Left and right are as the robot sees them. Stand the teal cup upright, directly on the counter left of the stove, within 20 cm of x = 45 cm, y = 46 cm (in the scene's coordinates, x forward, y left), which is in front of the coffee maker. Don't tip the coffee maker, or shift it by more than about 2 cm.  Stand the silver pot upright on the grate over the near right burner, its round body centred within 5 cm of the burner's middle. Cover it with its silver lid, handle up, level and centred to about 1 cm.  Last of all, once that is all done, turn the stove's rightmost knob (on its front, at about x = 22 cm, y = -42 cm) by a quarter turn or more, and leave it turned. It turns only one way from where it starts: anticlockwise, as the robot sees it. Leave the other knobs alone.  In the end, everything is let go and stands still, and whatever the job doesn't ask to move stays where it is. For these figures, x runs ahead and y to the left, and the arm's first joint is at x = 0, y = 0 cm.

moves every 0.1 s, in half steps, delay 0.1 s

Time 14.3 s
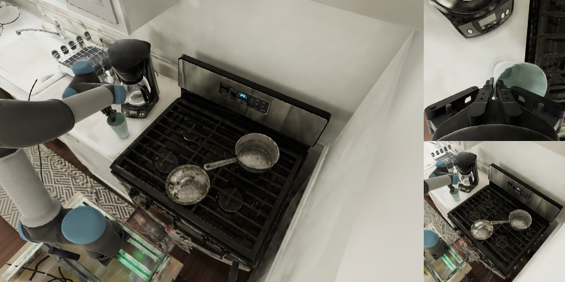C555 R378737445510599493583488446004

R498504500500500500534
R498502500500500500534
R500502500500500500528
R500500500500500500513
hold
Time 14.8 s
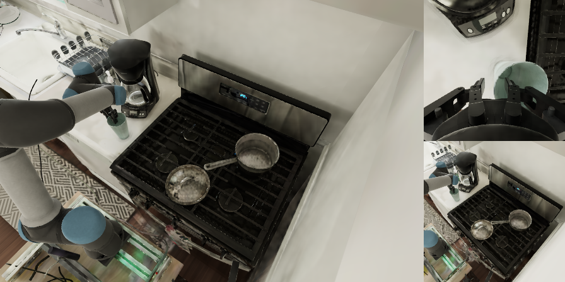C555 R378738445510599493583488446038

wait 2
R498478502
R495456503
R493416505
R492382509
R512368501502498500500
R533364491502496500500
